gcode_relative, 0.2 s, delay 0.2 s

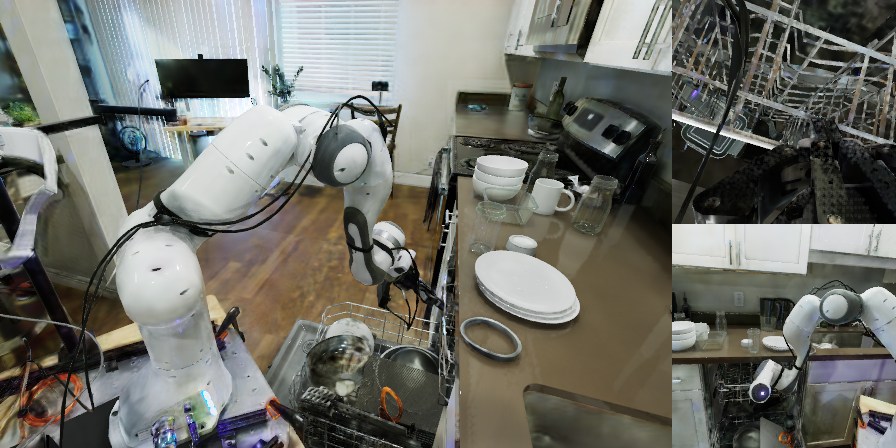R 673 -101 -193, 49 -67 -55, 64 71 -29, 0. Camera -25 -506 484, 52 71 -48, 81 -59 2

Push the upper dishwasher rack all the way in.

G91 G1 X5.4 Y-8.0 Z0.0 A0.1 B-0.2 C-0.1 S0.0
